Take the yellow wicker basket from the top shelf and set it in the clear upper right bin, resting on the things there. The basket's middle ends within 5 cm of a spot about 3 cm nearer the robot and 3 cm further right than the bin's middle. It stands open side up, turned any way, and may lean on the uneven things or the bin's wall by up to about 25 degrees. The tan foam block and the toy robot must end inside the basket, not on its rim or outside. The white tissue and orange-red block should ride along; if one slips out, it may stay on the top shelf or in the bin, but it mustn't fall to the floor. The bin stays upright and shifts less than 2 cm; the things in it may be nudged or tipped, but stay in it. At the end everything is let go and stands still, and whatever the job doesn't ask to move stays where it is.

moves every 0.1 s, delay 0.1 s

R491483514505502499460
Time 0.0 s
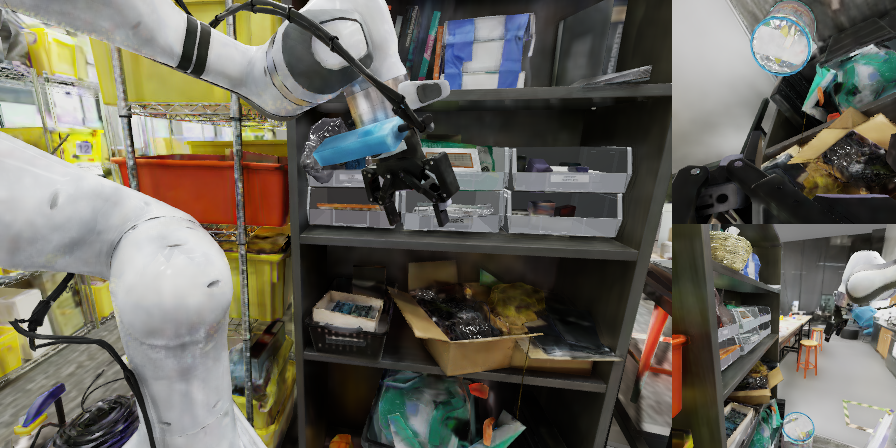C515 R534537372534594505437519575088e408474309

R483467529509503497460
R475451542514505496460
R469441547516506495460
R465439546516507496468
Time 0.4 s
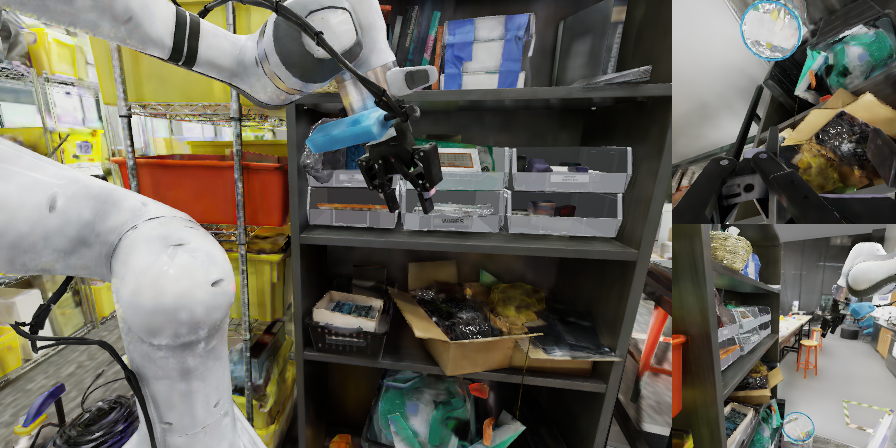C515 R531529380537592513439514578061e406476307

R464439545516507496478
R465441545516507496487
R466442545516507497500
R466442545516507497500
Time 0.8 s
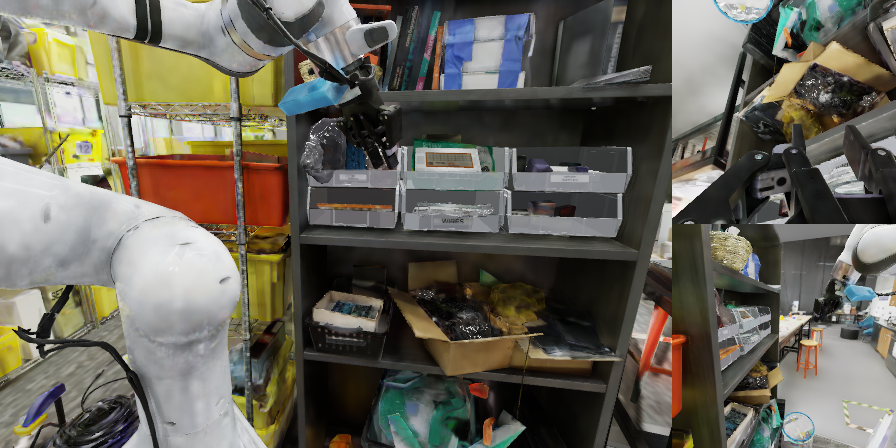C515 R522512395544586525444504583034e403480304

R467442545516507498500
R467442546516507497500
R468442546517507497500
R469442547517507497500
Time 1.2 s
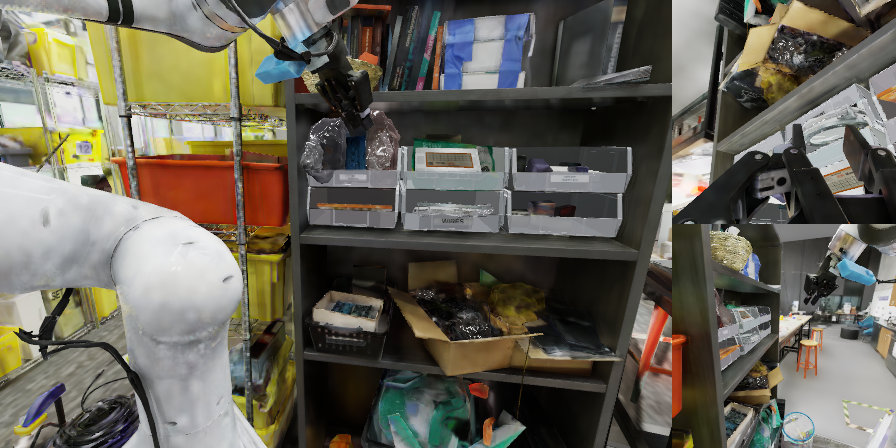C515 R513495409549580536449493586034e402482303

R470442548517506496500
R471441549517506496500
R473441550517507496500
R475441550517507497500
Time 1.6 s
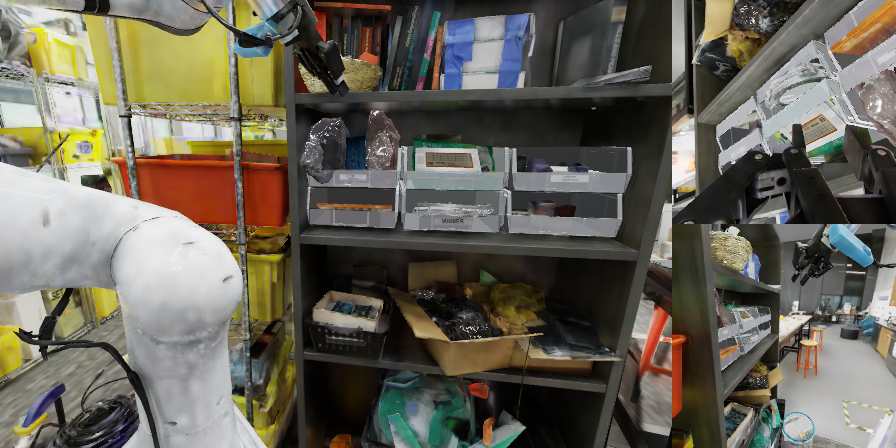C515 R502478422555570546452481586034e400482306

R477441551516508497500
R478441552516508497500
R479440552517507497500
R487457539512505498500
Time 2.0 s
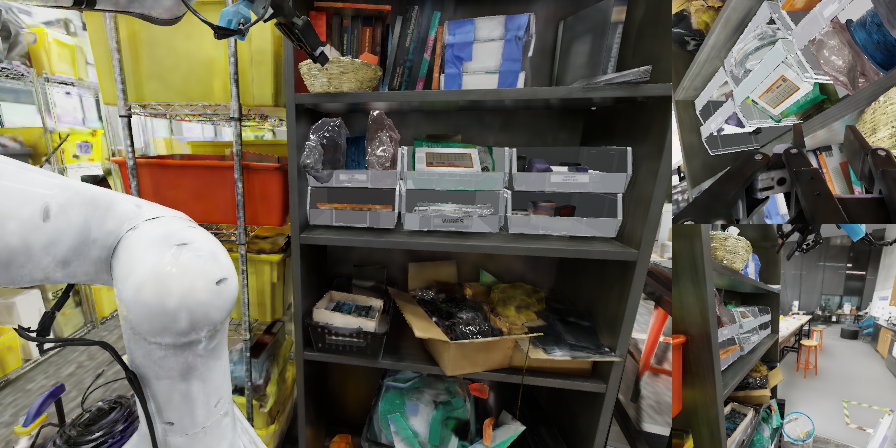C515 R493461436561559553456469584034e398481311

R495473524507504500500
R501486513504502501500
R503492508503501501500
R502494506
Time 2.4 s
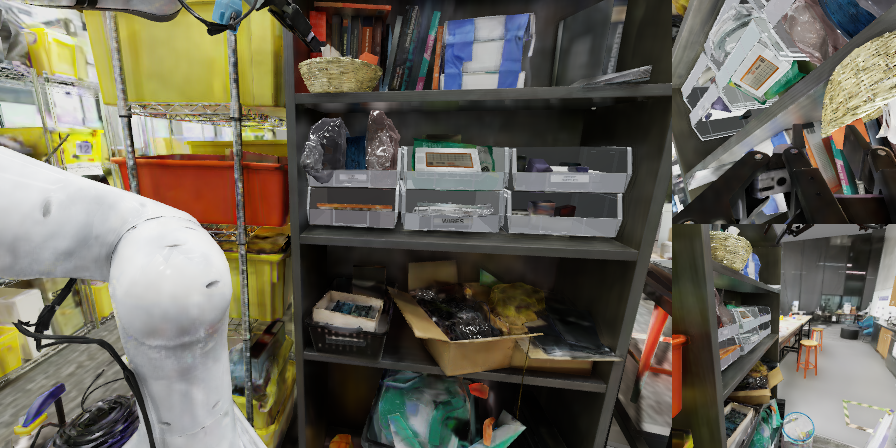C515 R491454442563554555458464583034e397480317

R502495505
R502495504
R501497503
R501498502
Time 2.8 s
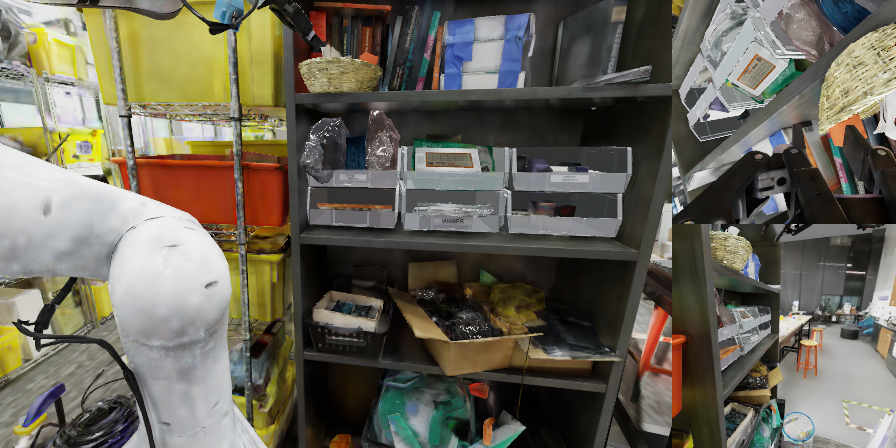C515 R491453443563554556459462583034e397479318

R500500502
hold
hold
hold
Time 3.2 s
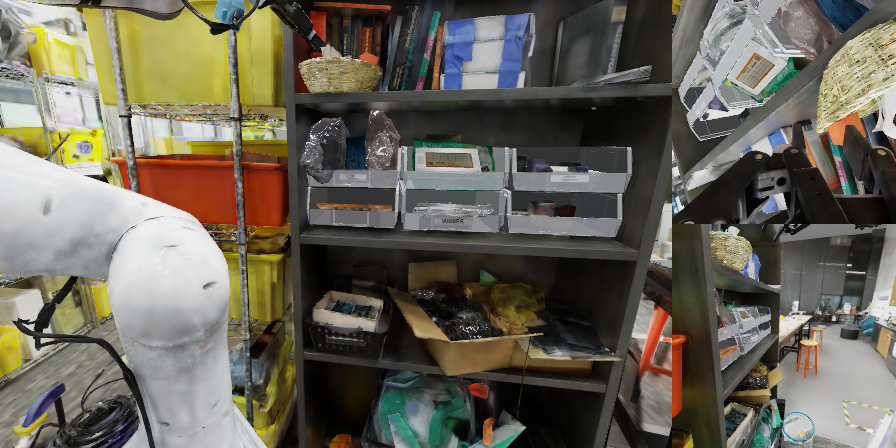C515 R491453444563554556459462583034e397479319

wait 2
R512500507501500499500
R525500516503499498500
R530501520503499497500
R537504524503498497500
R540505526503498496500
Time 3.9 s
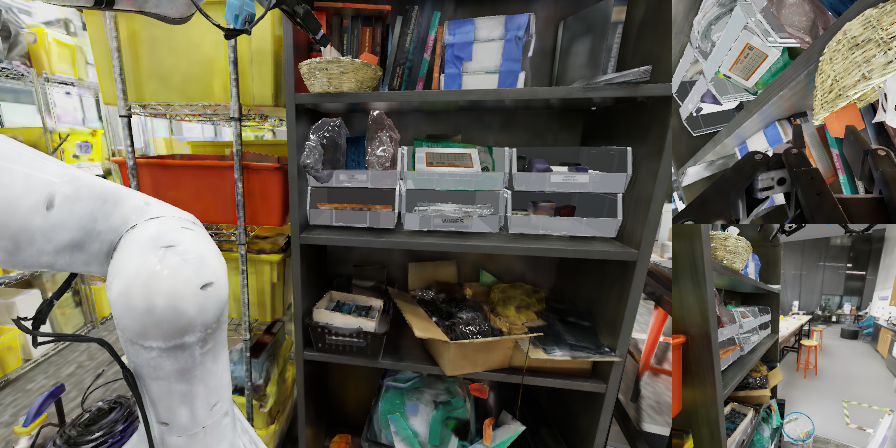C515 R497451448564550558458460581034e399476321

R535505523502498496500
R536505524502497496500
R534504524502497495500
R532503523502497495500
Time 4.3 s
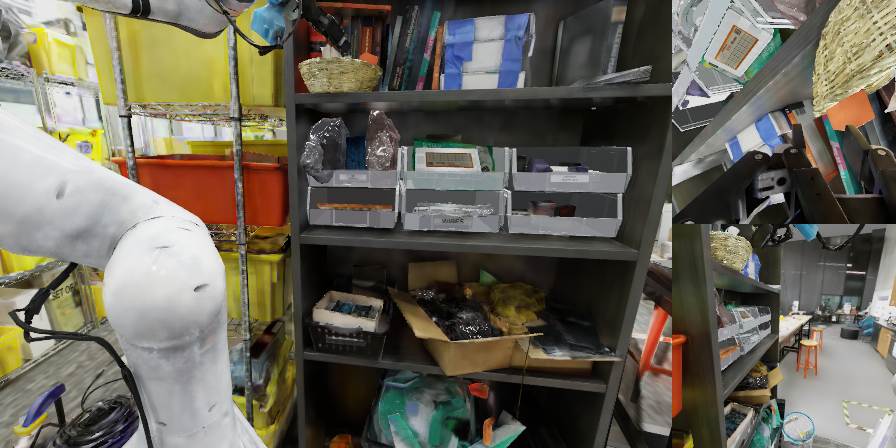C515 R508452455565545561457457579034e405471327

R526507522500497496500
R519510520499498496500
R512510518499498496500
R508509515499498496500
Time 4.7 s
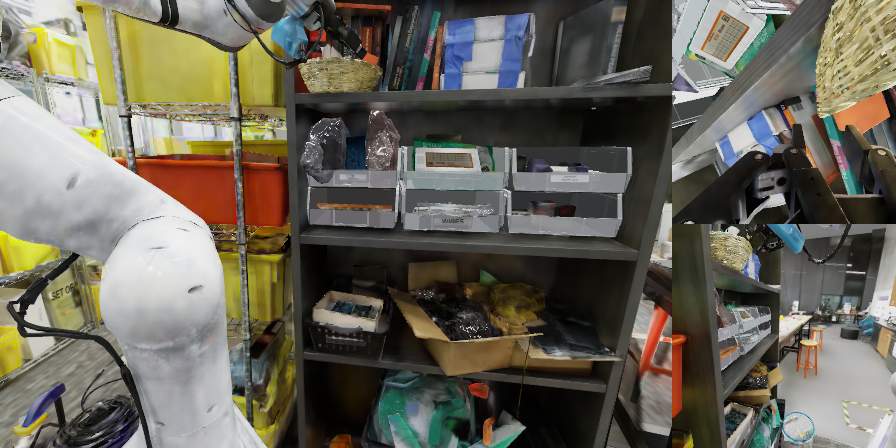C515 R516454462566542563455455577034e410467332

R505507510498498497500
R503507507498499498500
R501507506498499498500
R500508506498499497500
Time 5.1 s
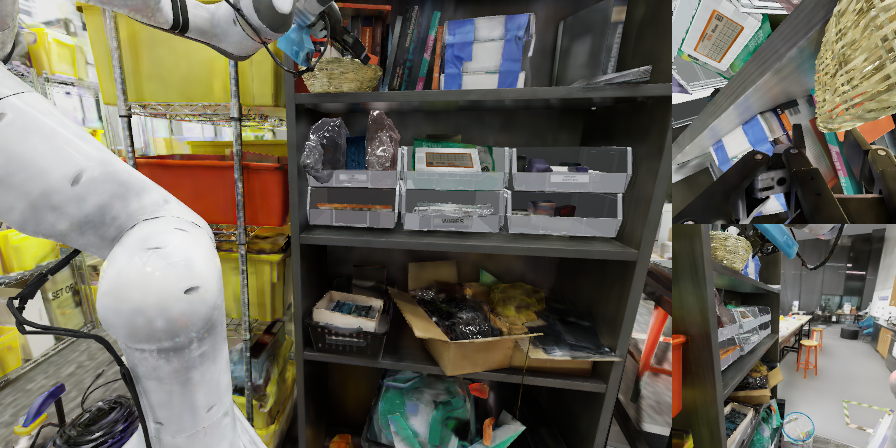C515 R519456465565541563454455577034e412465334

R499509506498499498500
R500510506
R500509504
R500507502
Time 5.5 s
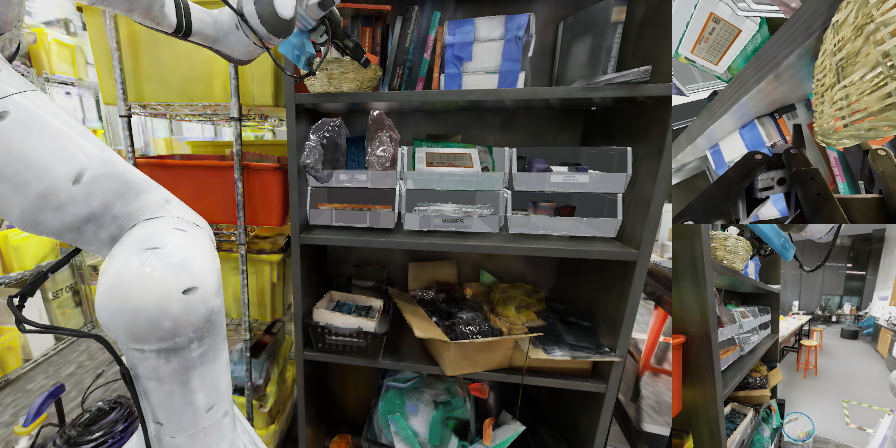C515 R519458467565541564453456576034e412465336

R499505500
R498504499
R498503499
R498503499
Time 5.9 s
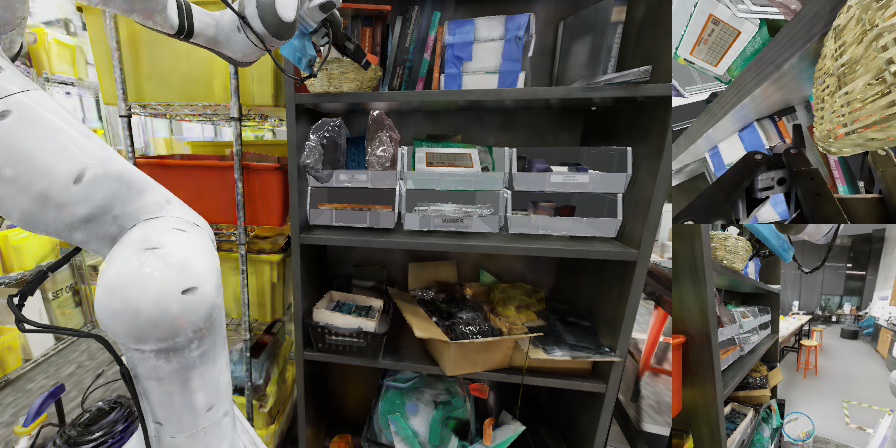C515 R519458468565541564453456576034e413465336

R499503498
R500502497
R500501497
R500500497
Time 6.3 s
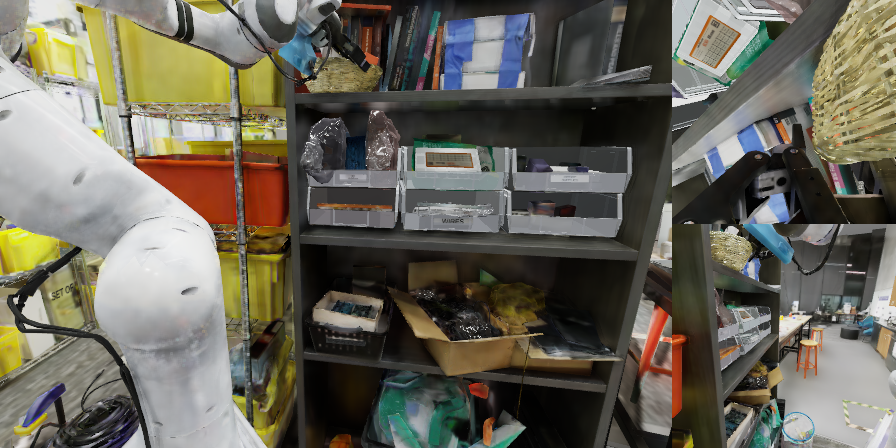C515 R519459468565541564453456577034e412465336

R499499497
R500499498
hold
hold
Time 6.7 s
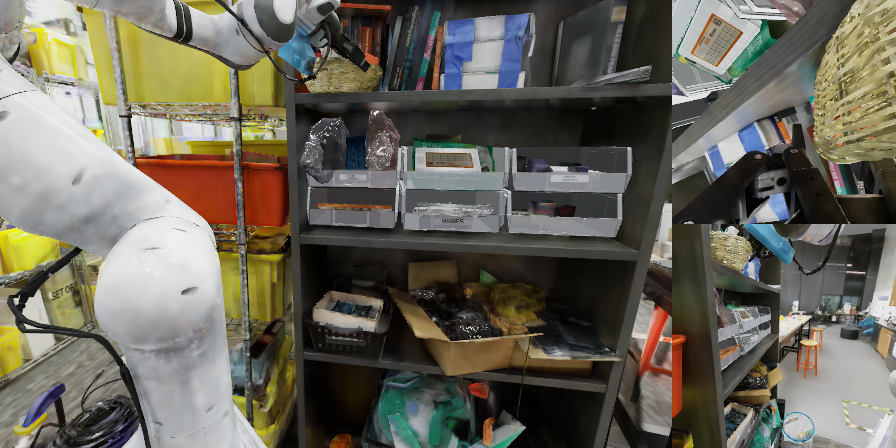C515 R518459467566541563452457577034e412465336

hold
hold
hold
hold
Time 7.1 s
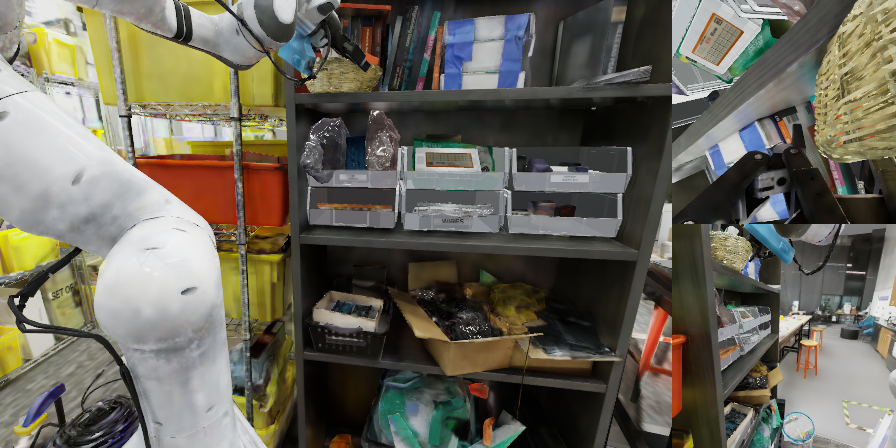C515 R519459467566541563453457577034e412465336

hold
R500500500500500500467
R500500500500500500467
R500500500500500500470
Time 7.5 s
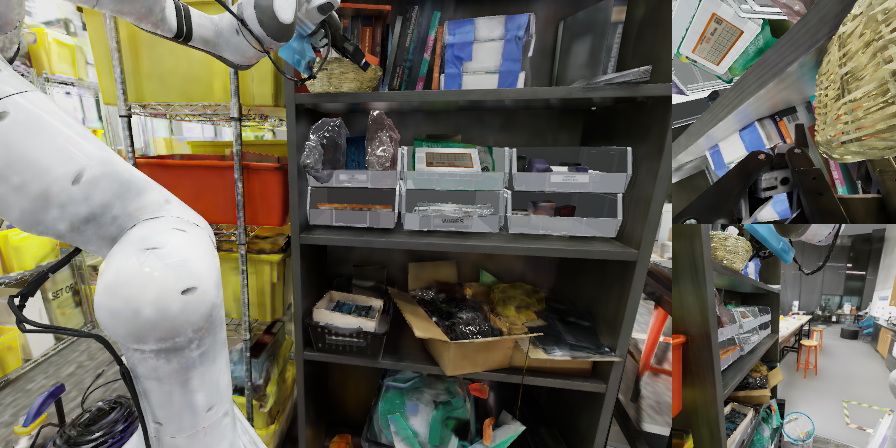C515 R519459467566541563453457577026e412465336

R500500500500500500480
R500500500500500500490
R500501500500500500495
hold
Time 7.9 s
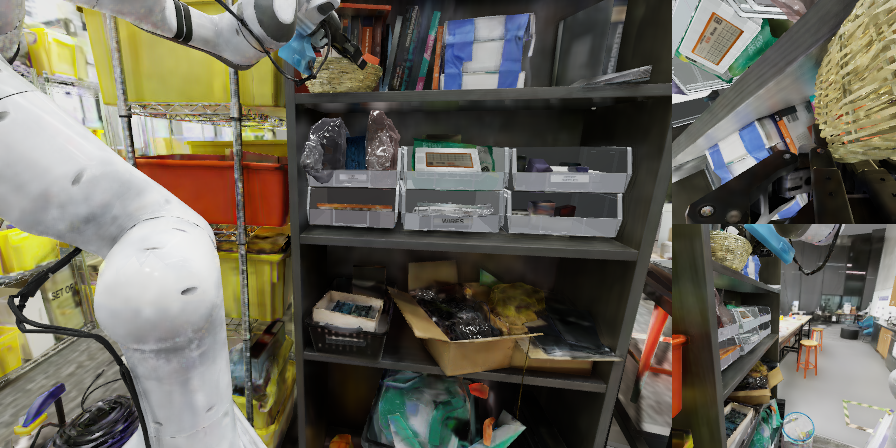C515 R519459467566541563453457577005e412465336

hold
hold
hold
hold
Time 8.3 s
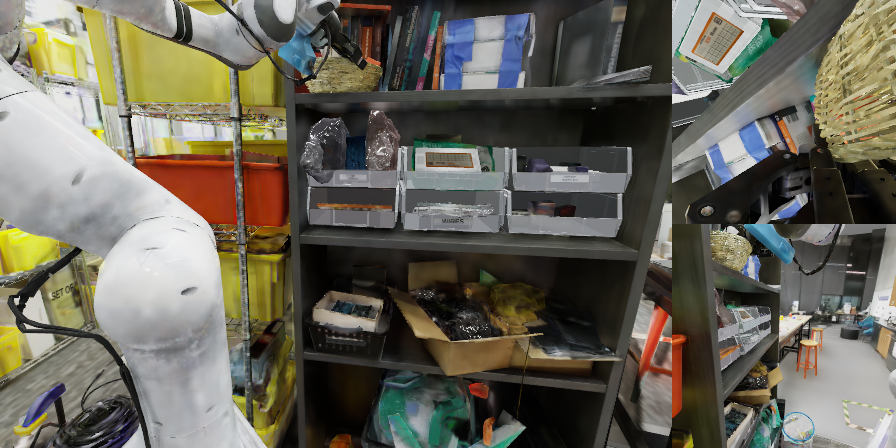C515 R519459467566541563453457577005e412465336

hold
R501495498
R502489497
R505482489
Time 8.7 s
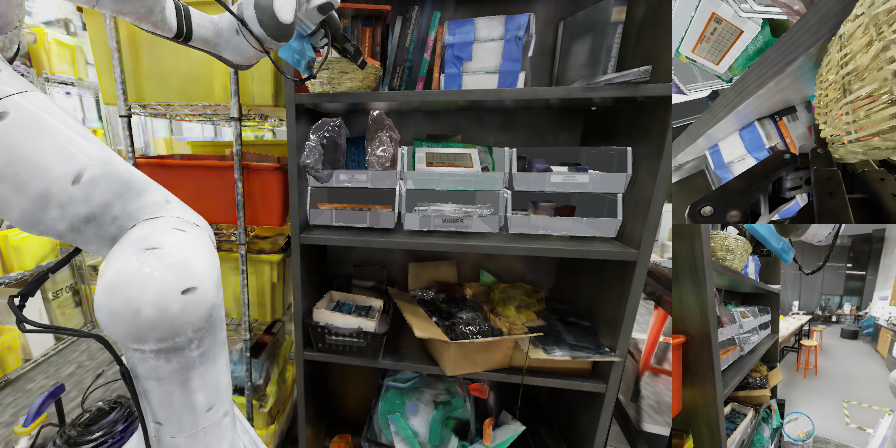C515 R519459467566541563453457577005e412465336

R508475483
R504477486
R499483493
R494489500
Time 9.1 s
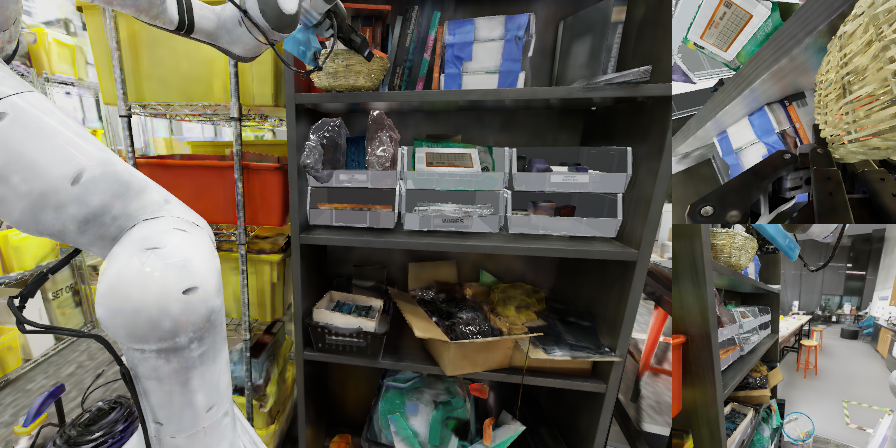C515 R522455462567540562453458578005e412465335

R493492503
R494493503
R494493503
R495493502
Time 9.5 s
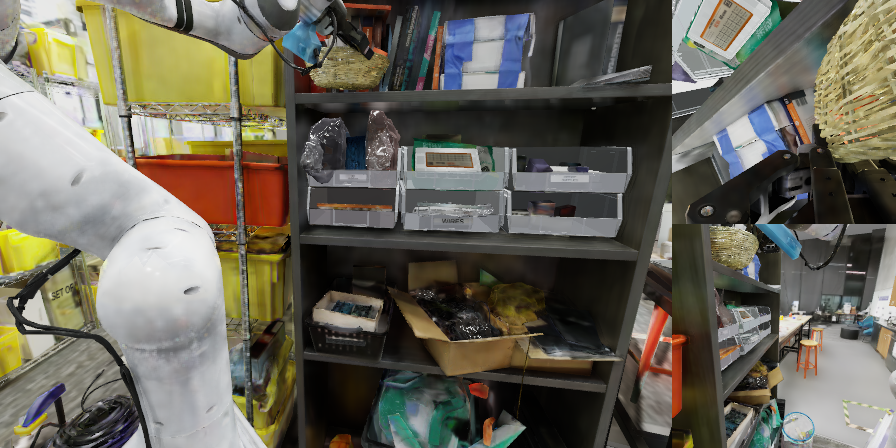C515 R522454462567540563453458577005e412465334

R497495502
R499497501
hold
hold
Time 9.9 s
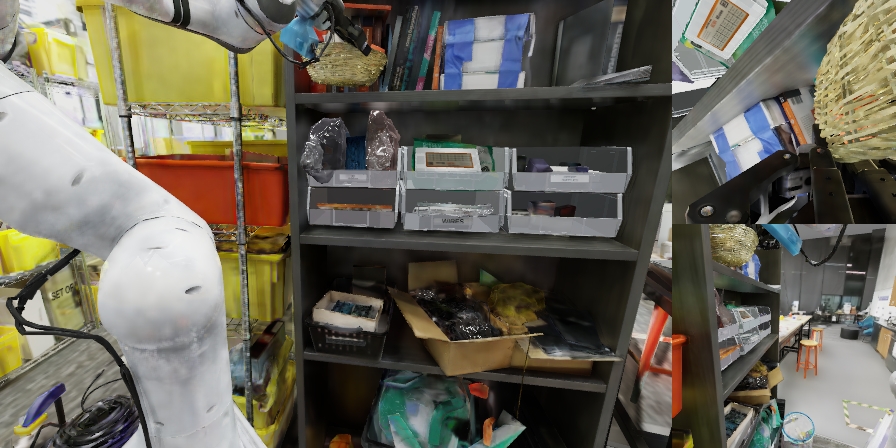C515 R521452462566541563453458577005e412465334

R501501502
R501501502
hold
hold
hold
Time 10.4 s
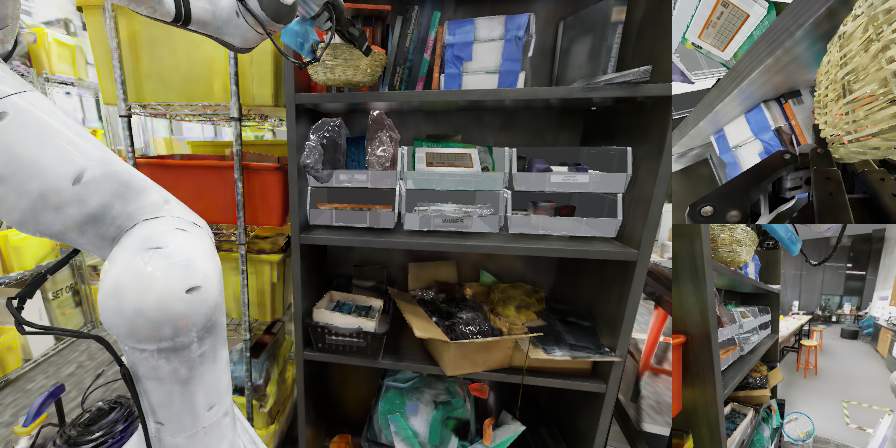C515 R521453462566541563453458577005e413465334

hold
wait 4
R504499486500503500496
R509498471501505500496
R513498457501508500496
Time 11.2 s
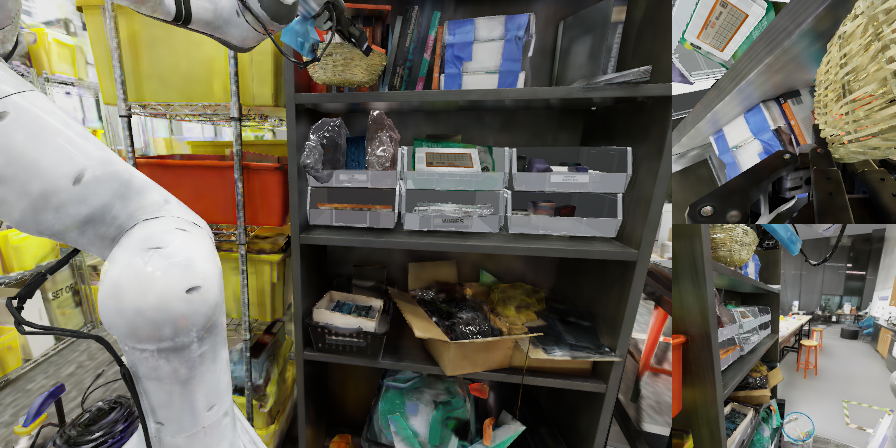C515 R521452462566541563453457577005e413465333

R510501460500507500496
R509504456499508500496
R509506454499508500496
R512507448500509500496
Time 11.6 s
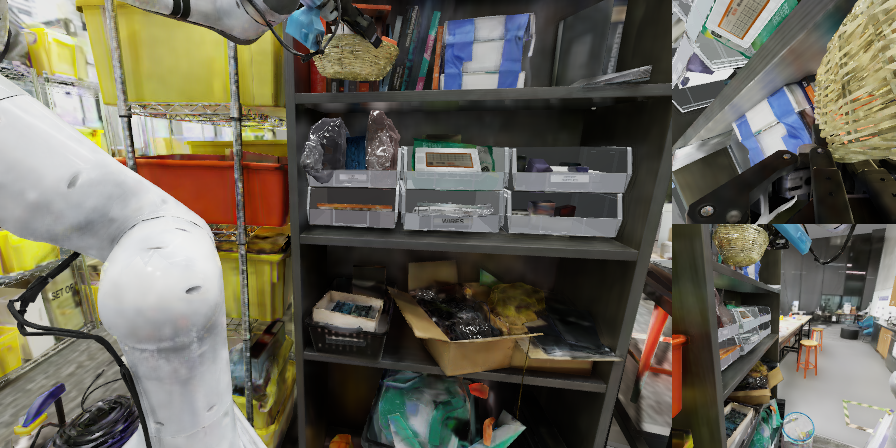C515 R526450453569541560458456579005e410466331

R509507457500508499496
R512509456499508499496
R514512455499509499496
R519513450499510499496
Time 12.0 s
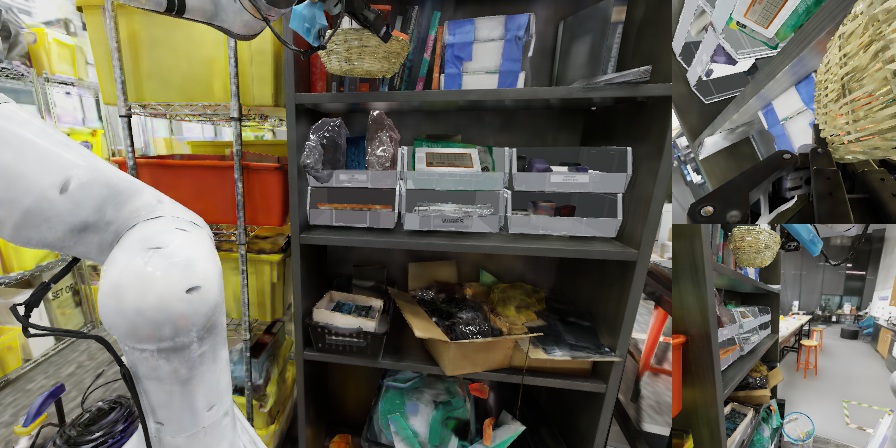C515 R530451441573540556463455581005e407469329

R516512458499509499496
R519514460499509499496
R521517460499509499496
R527520457499510499496
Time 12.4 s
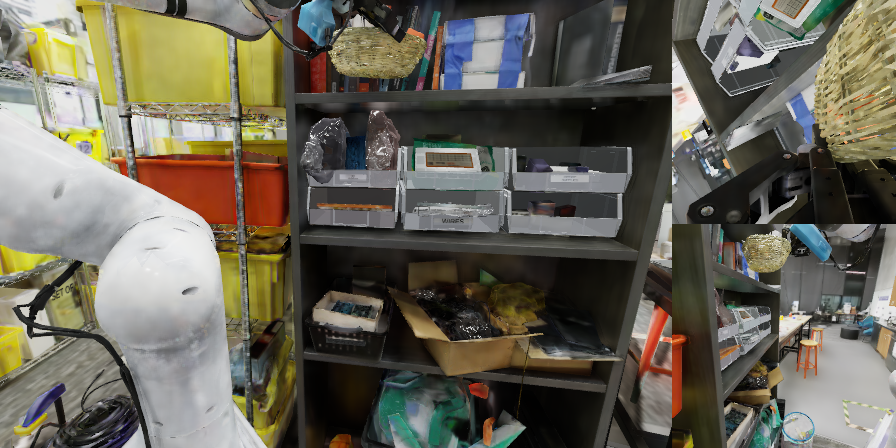C515 R536453431576541551469454583005e405471328

R521516465499508498496
R524517468500508497496
R527520469500509497496
R532524467500510497496
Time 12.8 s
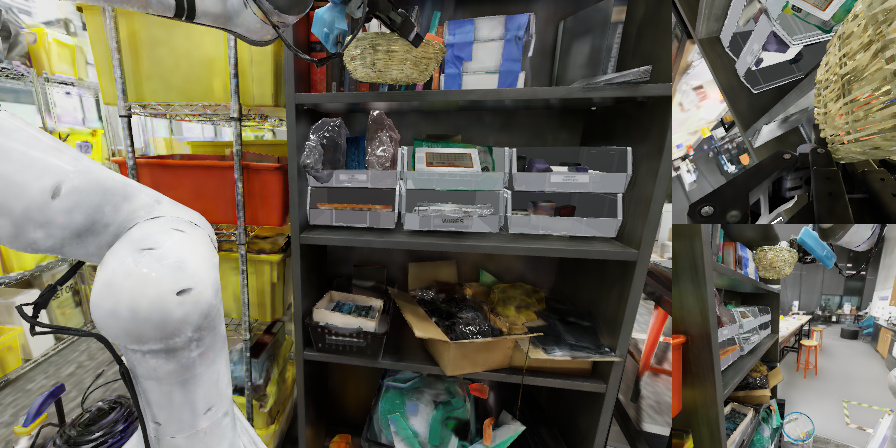C515 R543457424578542546474454585005e404471329

R526519473499508497496
R528521476499507497496
R531522478499507497496
R536526477500508497496
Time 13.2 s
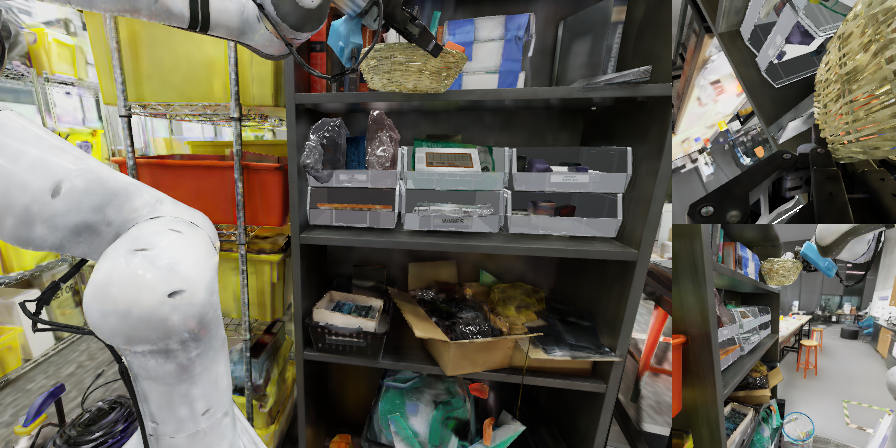C515 R551463417581541541480454586005e405470332

R530521481499507497496
R532523483499506497496
R533523485499505497496
R536526485499505497496
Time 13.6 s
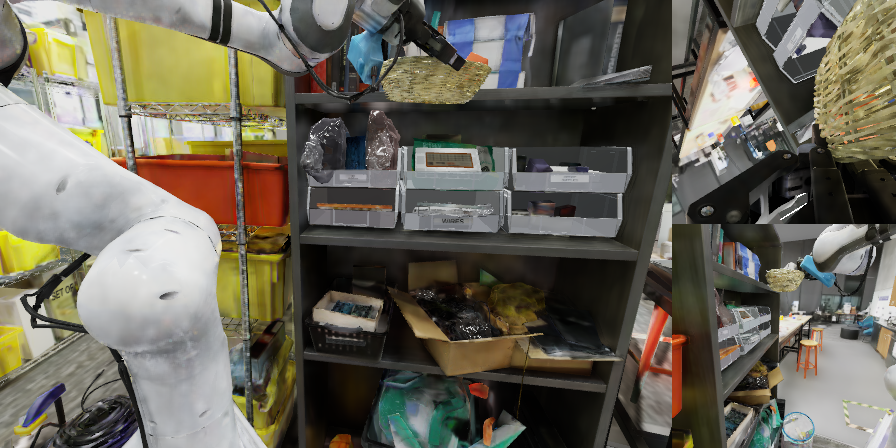C515 R560470412583541537484453587005e408467335

R529522488499504497496
R531522489499504497496
R533523490499503497496
R537526490498503497496
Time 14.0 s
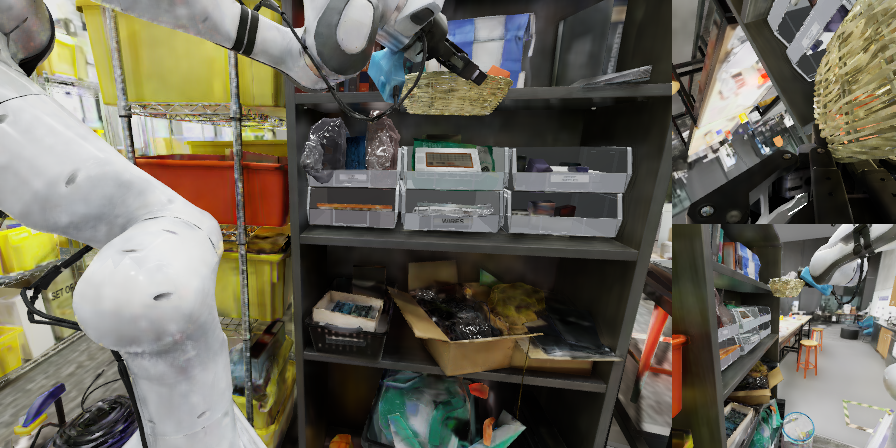C515 R570477409585540535487452587005e416463338

R530521492498502497496
R532521493499501497496
R534521495499501497496
R539522495499501496496
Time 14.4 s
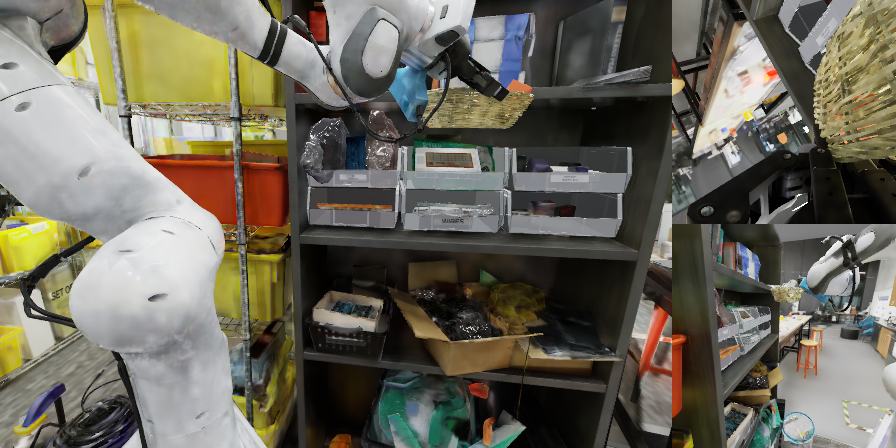C515 R579483407586540533488452587005e423460341

R531516497499501497496
R535515500500500497496
R538514502500500497496
R543515503501500496496
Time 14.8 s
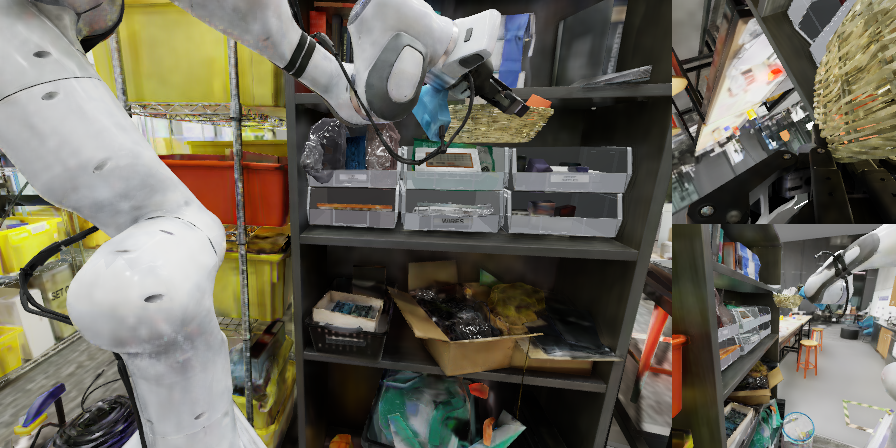C515 R588490406586539532489452587005e434457343

R535512503500500496496
R538512505500499496496
R539511509500499496496
R543512511501499496496
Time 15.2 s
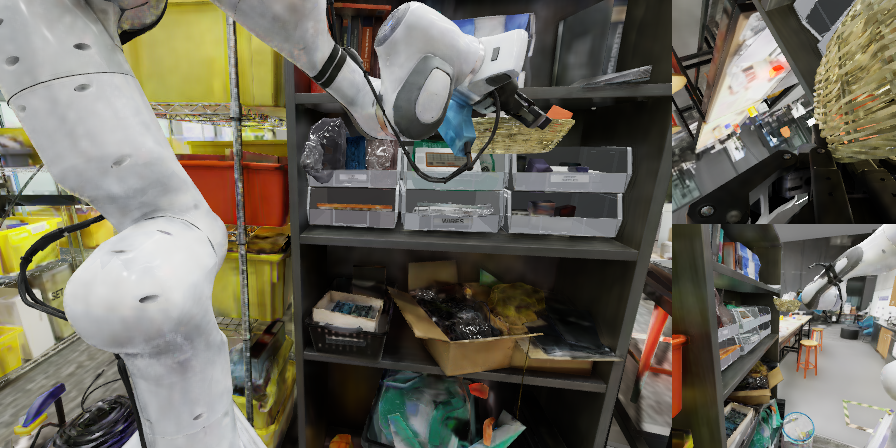C515 R599495405587537532489451587005e446455345

R535508510501499496496
R537507512502499496496
R540506513502499496496
R544506515502499496496
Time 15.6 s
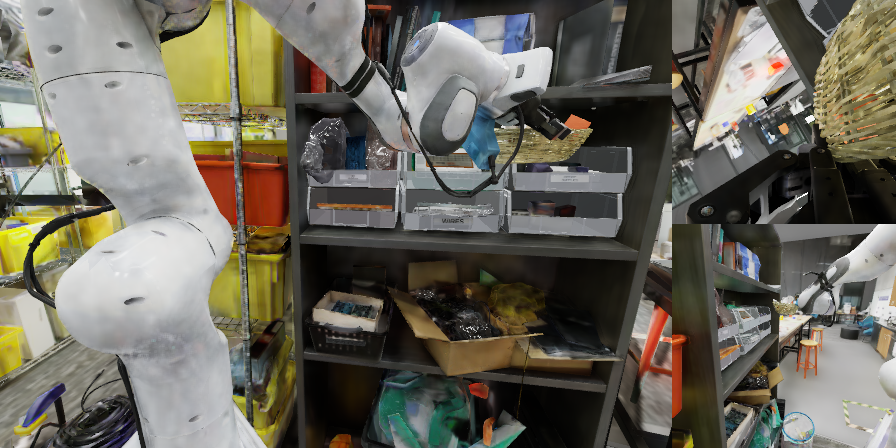C515 R609500407588535532488451586005e459455348

R536503514502499497496
R538502516503499497496
R541500518503498496496
R545499520503498496496
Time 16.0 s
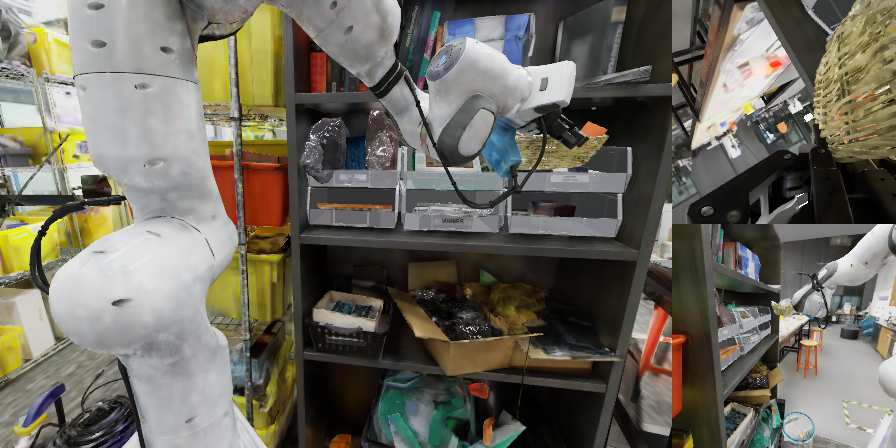C515 R620503410588534533487450586005e472457349

R536498517503498496496
R537498521503498496496
R539497524504497496496
R543495527504496496496
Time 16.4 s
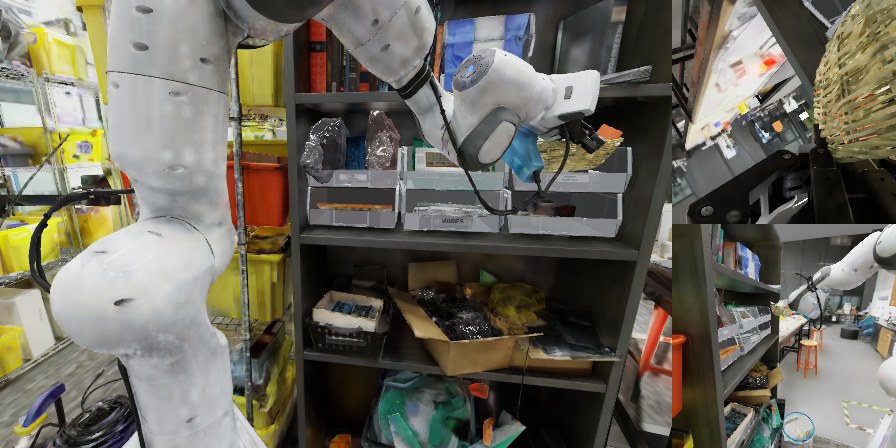C515 R632504414588532535485449584005e485462349

R534495522504497496496
R535495525503496496496
R536494529503495497496
R539492535503494497496
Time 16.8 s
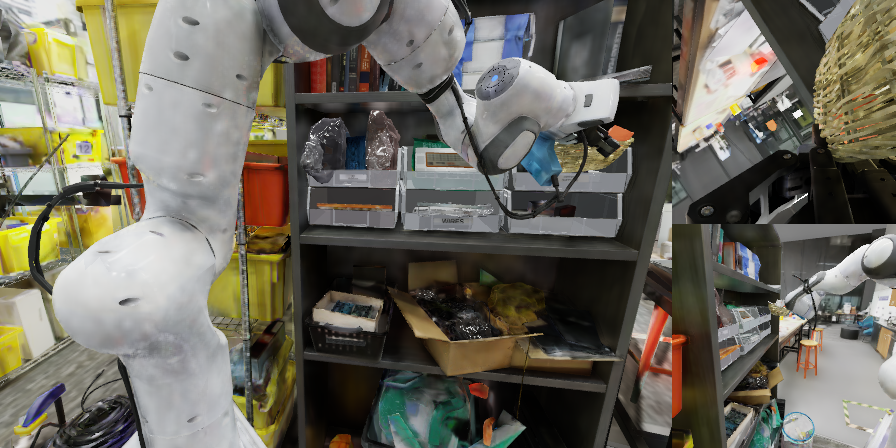C515 R641505418587530538483446582005e494466350

R532493529502495497496
R532493532503495497496
R532494536503494497496
R534493542503493498496
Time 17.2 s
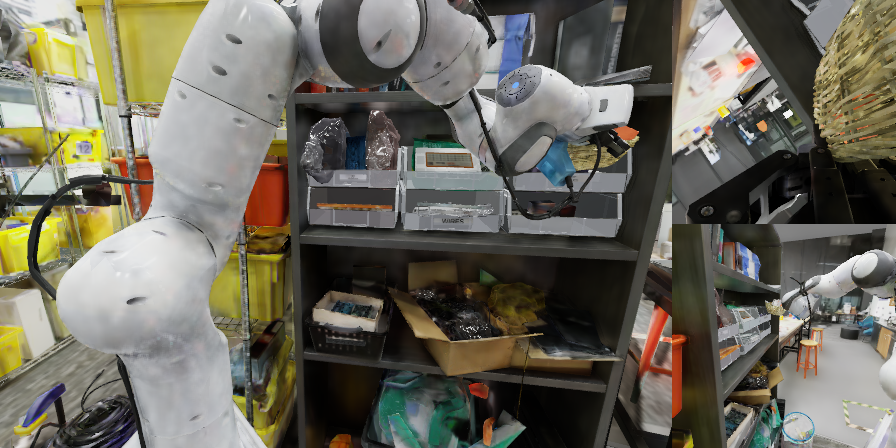C515 R650505425586528542479444580005e503473352

R527493534502495498496
R526493537503495498496
R525493541503494498496
R526492547504493498496
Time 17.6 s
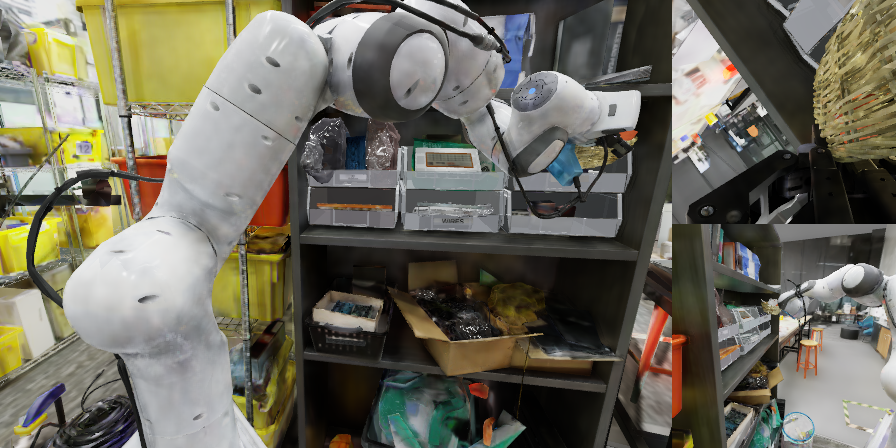C515 R658505434584526547475441577005e511481356

R521492538503495498496
R522493538503495498496
R521493539503495499496
R519492540504495499496
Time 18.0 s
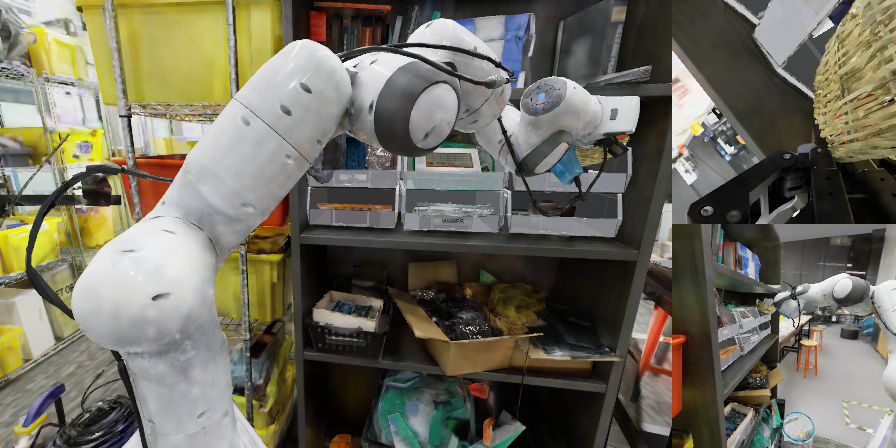C515 R663505444582525552472439574005e516490361

R518492537504495499496
R514492529504497499496
R512497522504499502496
R509501516504501504496
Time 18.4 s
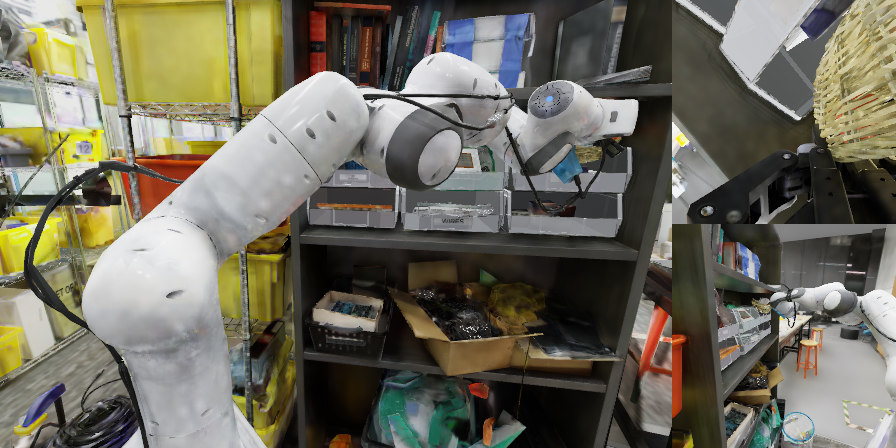C515 R668505454579524556469436571005e520501368

R506502514504502506496
R503501512503501505496
R502503511503501505496
R501505509503501506496
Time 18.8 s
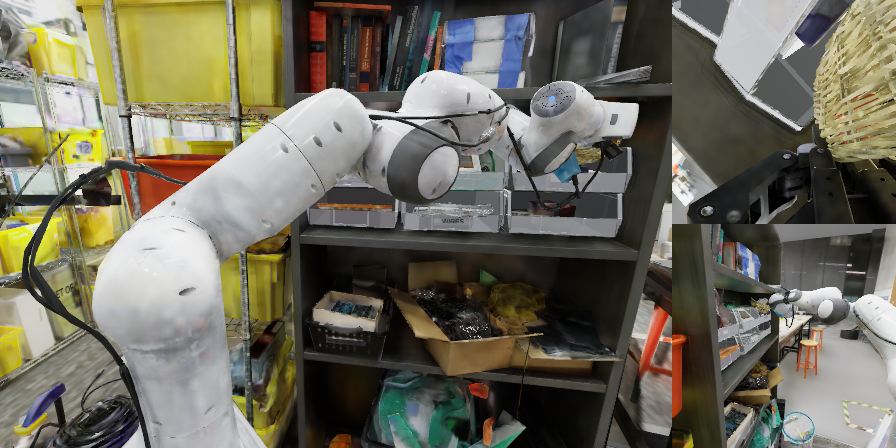C515 R670506456579526556472434570005e521506371

R501507507504502507496
R500508507504502507496
R500507507503502506496
R499505506502501505496
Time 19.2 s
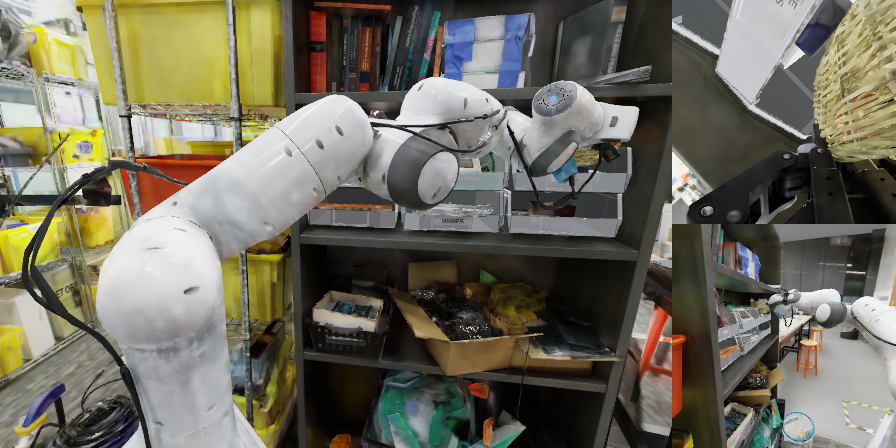C515 R670508456578529556477431568005e522509372

R498503506502501503496
R498503506501501503496
R498502505
R498502505
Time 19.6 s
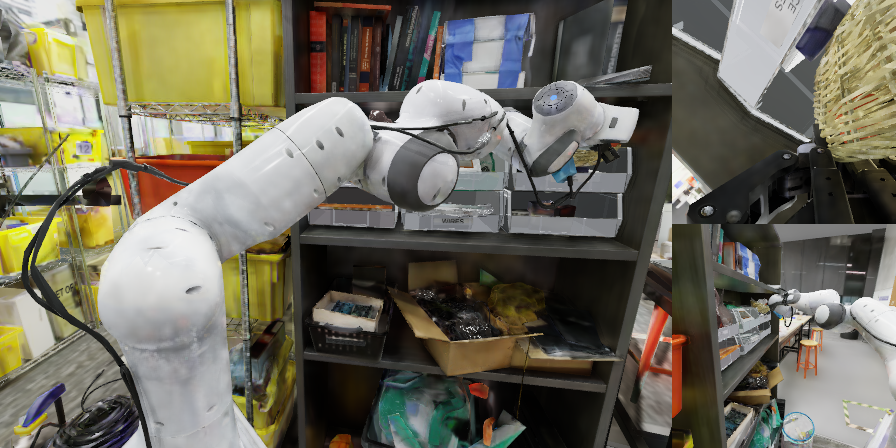C515 R670509457578530555479430568005e522509373

R498501505
R499501503
hold
hold
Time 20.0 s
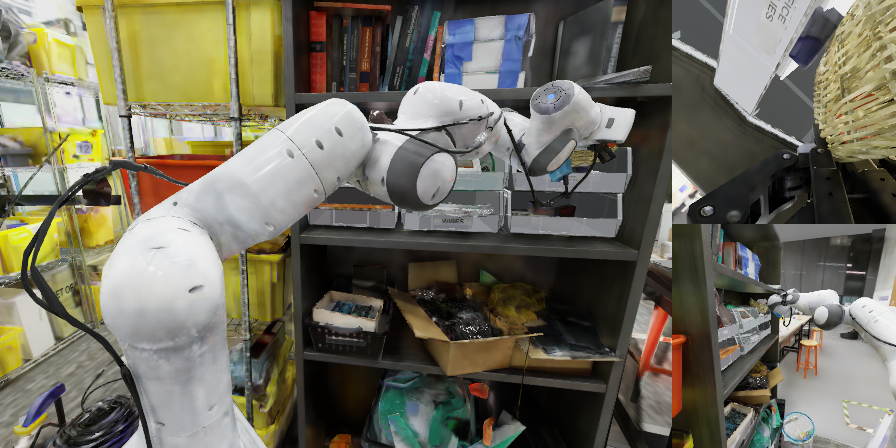C515 R670509458577531555480429567005e521510374

hold
hold
hold
R500501499500500500540
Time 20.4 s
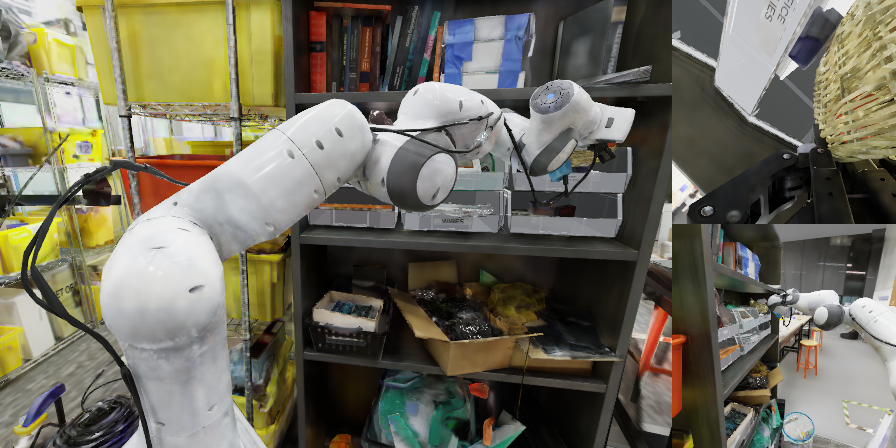C515 R670509458578531555480429567005e522510374

R500501499500500500540
R500501499500500500540
R500500499500500500532
R500499499500500499523
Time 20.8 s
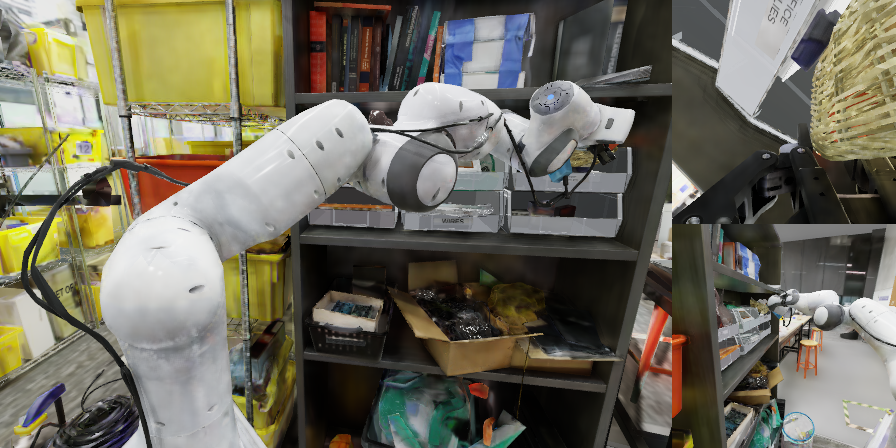C515 R670509458578531555481429568030e522510374

R500499499500500499514
R500499499500500500505
hold
hold
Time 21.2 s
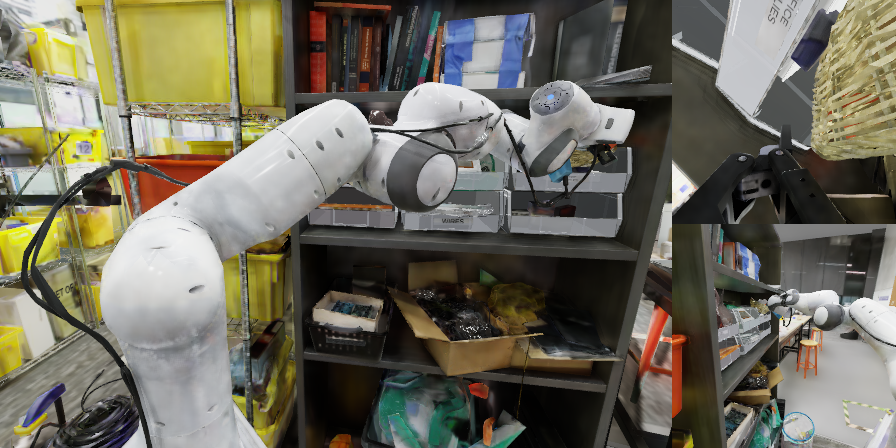C515 R670509458578531555480429568049e522510374

hold
hold
hold
hold
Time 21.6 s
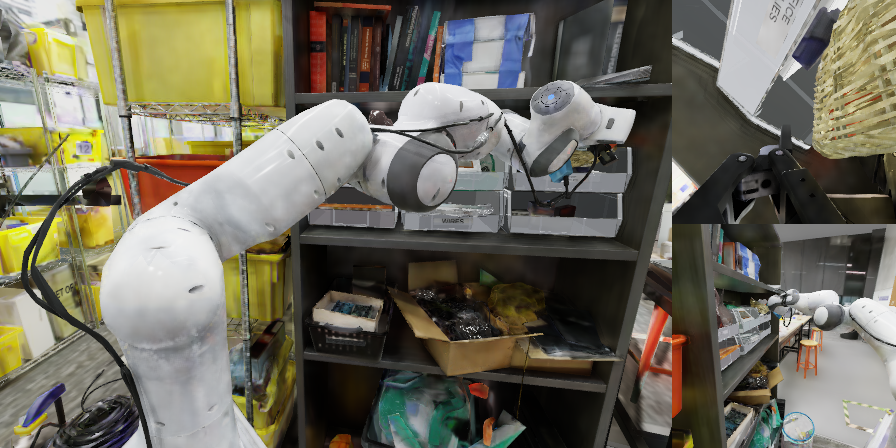C515 R670509458578531555481429568049e522510374

hold
R489495493
R488494492
R476491484
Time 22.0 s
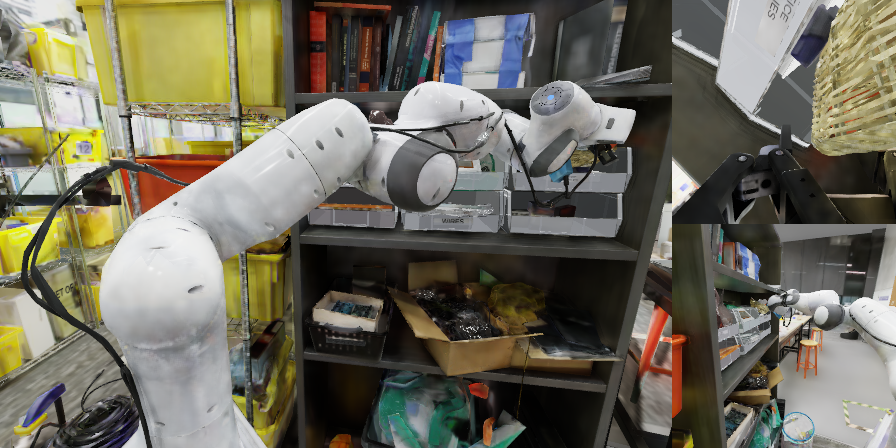C515 R670509458578530555480428567049e521508373

R466489479
R459494470496496502500
R454501463493494503500
R453507459491493503500
